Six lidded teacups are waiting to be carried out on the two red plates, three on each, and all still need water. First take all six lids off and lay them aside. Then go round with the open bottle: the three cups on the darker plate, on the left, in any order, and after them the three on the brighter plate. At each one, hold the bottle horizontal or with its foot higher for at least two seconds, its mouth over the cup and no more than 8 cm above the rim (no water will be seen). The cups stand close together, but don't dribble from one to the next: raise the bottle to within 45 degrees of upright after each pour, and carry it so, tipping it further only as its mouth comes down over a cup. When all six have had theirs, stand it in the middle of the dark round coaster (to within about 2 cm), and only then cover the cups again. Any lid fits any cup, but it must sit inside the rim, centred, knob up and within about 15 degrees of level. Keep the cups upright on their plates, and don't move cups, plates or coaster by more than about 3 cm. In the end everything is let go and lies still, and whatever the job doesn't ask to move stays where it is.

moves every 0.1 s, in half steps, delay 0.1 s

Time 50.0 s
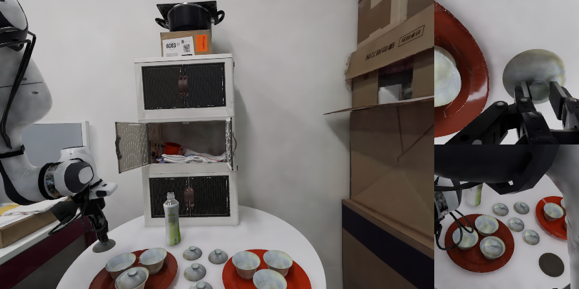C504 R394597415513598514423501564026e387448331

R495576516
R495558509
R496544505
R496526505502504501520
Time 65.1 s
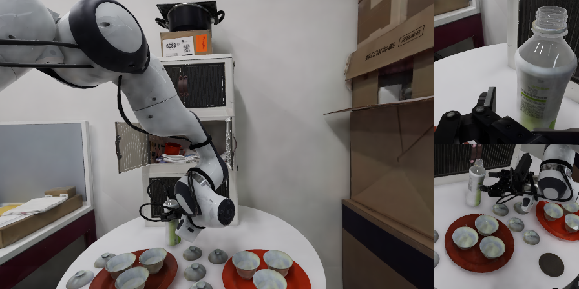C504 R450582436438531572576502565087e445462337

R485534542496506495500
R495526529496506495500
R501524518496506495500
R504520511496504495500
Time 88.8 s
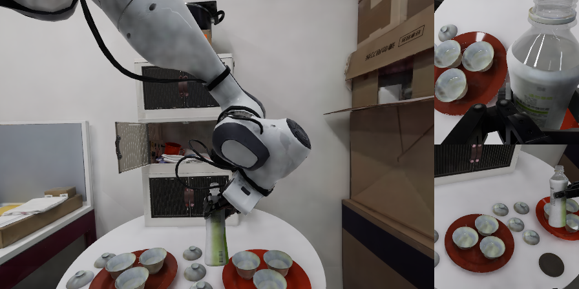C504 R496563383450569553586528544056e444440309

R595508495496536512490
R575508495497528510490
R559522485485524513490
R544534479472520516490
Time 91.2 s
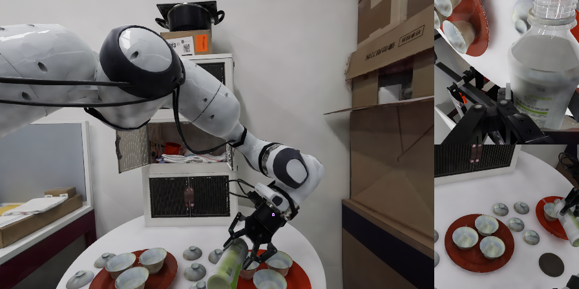C504 R506586368427566482567566466056e463481334

R514508498490500500490
R511502499494500498490
R511498499
R508498499
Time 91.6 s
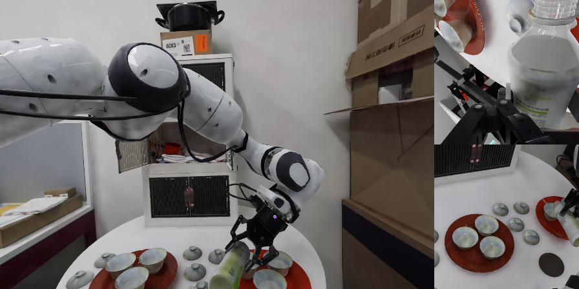C504 R507587368426564479567565463056e465486334

R504500498
hold
hold
hold
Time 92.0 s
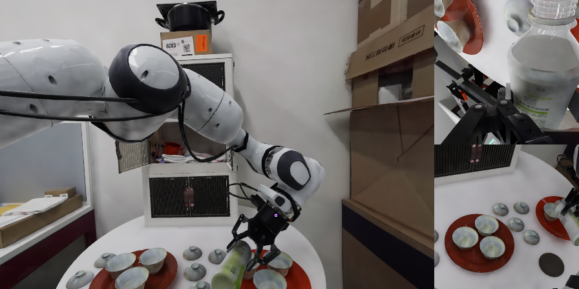C504 R508587368427565478567564462056e465486334

hold
hold
hold
hold
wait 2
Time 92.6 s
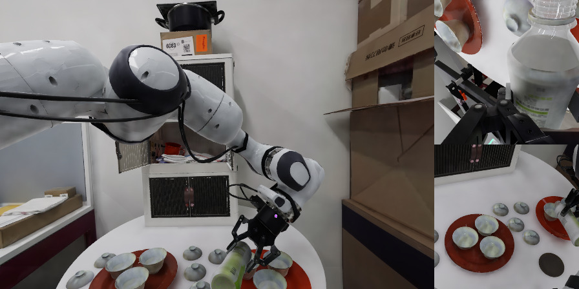C504 R508587368427565478567563462056e465486335

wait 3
R500494500510500497490
R500490500516500495490
R499482502533500490490
R498474503548500484490
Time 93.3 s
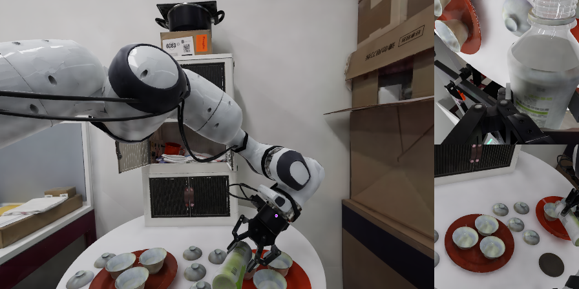C504 R509587368428566479569563464056e464485334

R491464508556502483490
R484456508560504481490
R479454511562504482490
R477454513563504481490
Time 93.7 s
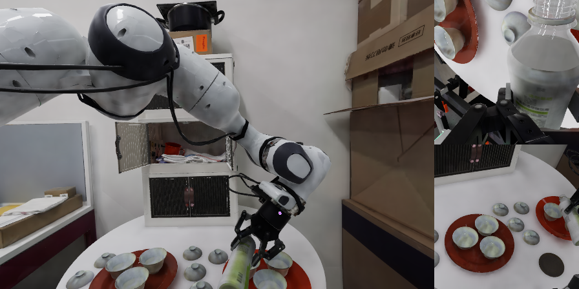C504 R511584369434575494574564479056e461473331

R478456516562504479490
R481458518562504479490
R483456522562504479490
R486454525560504478490
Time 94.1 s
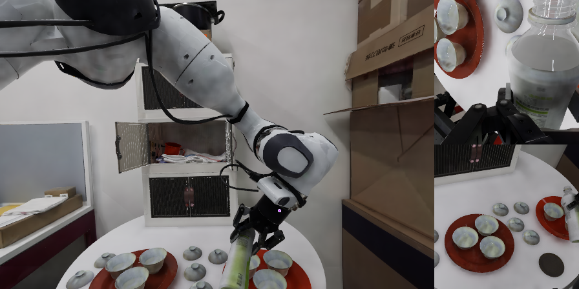C504 R512579371441579516580560496056e456460325

R491450528561504476490
R496448532561504476490
R500444533561504476490
R503442532561504476490
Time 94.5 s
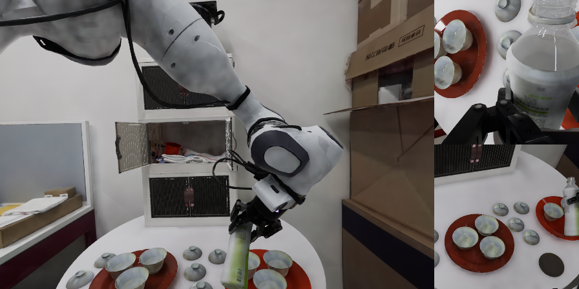C504 R512573376448577538585551512056e453452319

R524442534557512481490
R543442536555518487490
R568458530544526496490
R584472522532532504490
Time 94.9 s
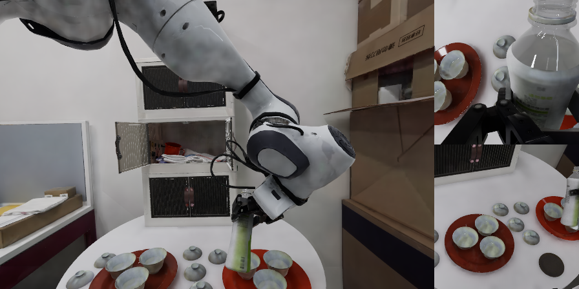C504 R516566381456567560589540521056e453449314

R588484520524532511490
R579506516510528523490
R567524514499526534490
R538540507485520542490
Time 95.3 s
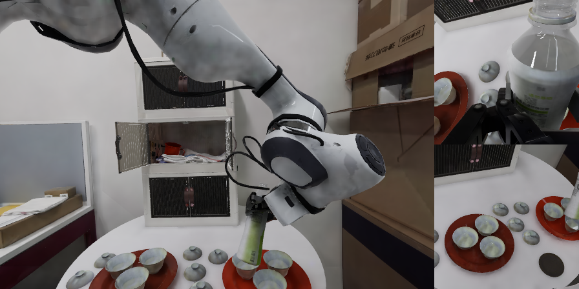C504 R526563382462558572589544512056e457451312

R514548501476514544490
R499548494470508545490
R490546487465504546490
R491542483465502546490
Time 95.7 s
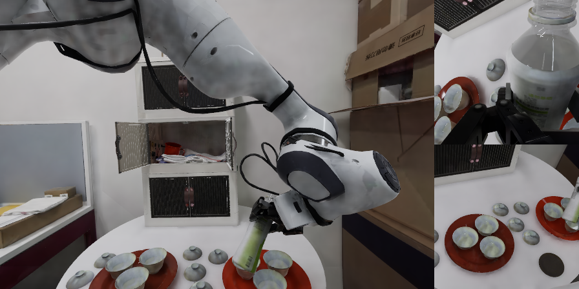C504 R527570382454558568578562500056e463458315

R493540479463502545490
R497540480463502545490
R499540482463502545490
R502540484462502546490
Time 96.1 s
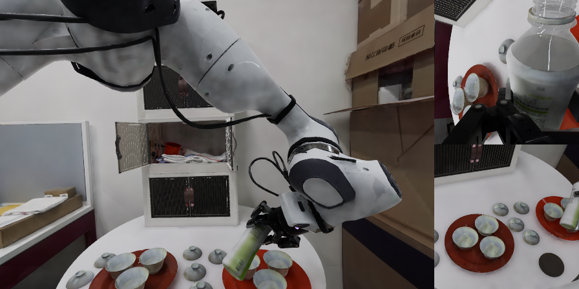C504 R523575379441557557563577487056e467466317

R504540485462502546490
R509538489463500545490
R511536493465500542490
R514528495473500532490
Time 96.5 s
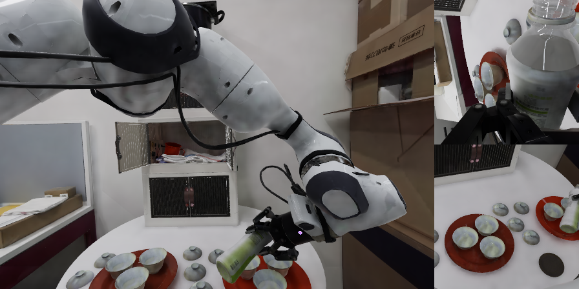C504 R521580377429552547544586472056e473477319

R514526498476500527490
R514522501478500526490
R514520501478500528490
R514514501484500521490
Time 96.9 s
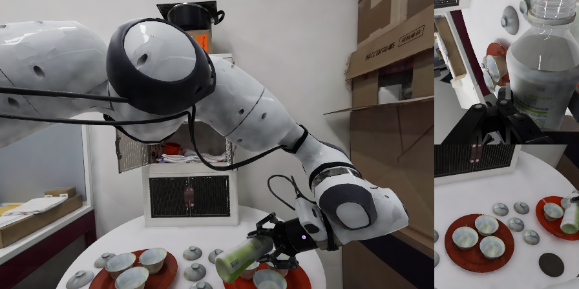C504 R520583377421547541531586460056e477488319

R516516502485500519490
R514516501485502519490
R516510502489502514490
R514506501494502511490
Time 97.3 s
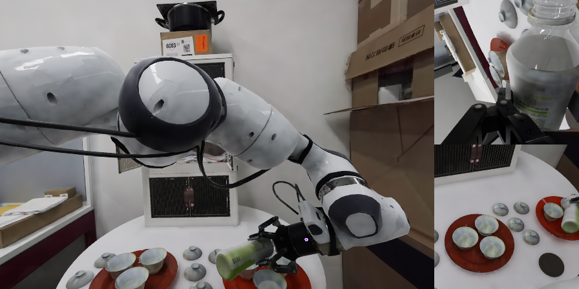C504 R521585377417542537522585453056e480498318

R514502501
R512498501
R510496503
R509496505
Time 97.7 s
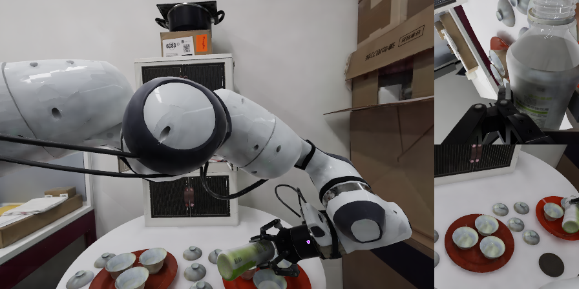C504 R521586377416541535520585451056e481503316

R507496501
R506500499
hold
hold
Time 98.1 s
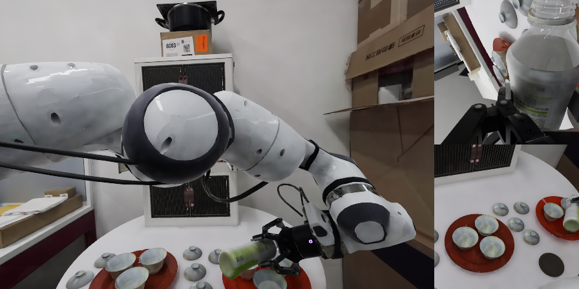C504 R523586377416540537519585451056e482505315

hold
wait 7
R497494500505498494490
R496490499511498486490
R498482499521500473490
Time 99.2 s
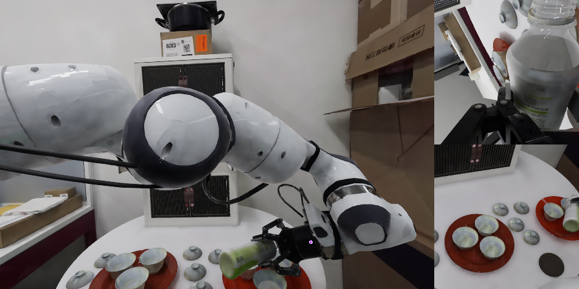C504 R523586377416539537519586452056e482505315

R500476497528500464490
R498466496533502457490
R494460495535502454490
R492460494537504453490
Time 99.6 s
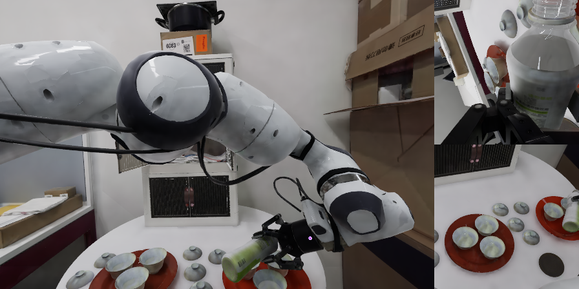C504 R524584379421546540531587462056e480496317

R489460494538504454490
R491460495538506454490
R494460501540506455490
R499460502540508455490
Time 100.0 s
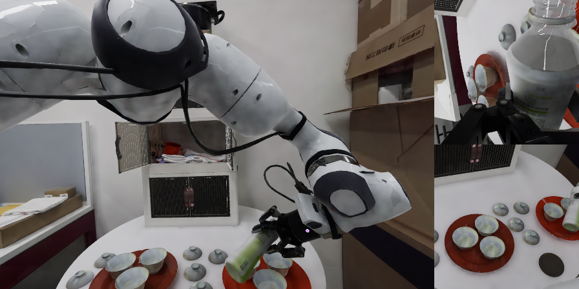C504 R526580379431554548550584477056e475479318

R504458505540508455490
R507458508538508454490
R510456510539508452490
R511452511539506452490
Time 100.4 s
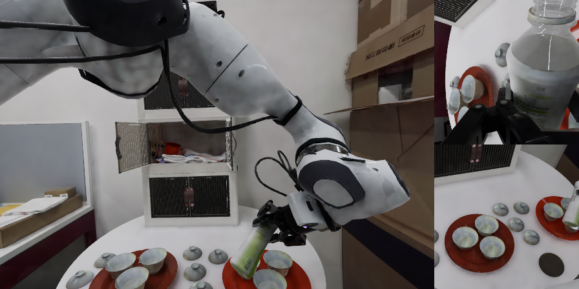C504 R528574382444557560568573494056e469467316

R515450514539506452490
R513450503538502454490
R509450492537498455490
R493460457528488466490
